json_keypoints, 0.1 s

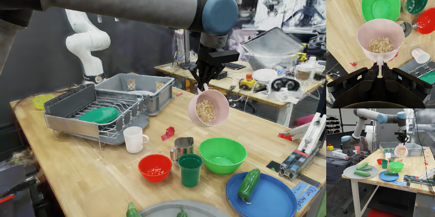R 743 -53 257, 9 29 -95, -95 31 0, 6. Camera 180 -547 521, 55 72 -42, 77 -63 -5
{"arm": {"points": [732.1, -88.6, 371.2, 755.7, -57.3, 257.0, 730.9, -49.3, 257.1]}}

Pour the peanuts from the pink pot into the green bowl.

{"arm": {"points": [725.3, -108.2, 364.3, 749.4, -66.8, 253.8, 730.4, -60.6, 253.8]}}
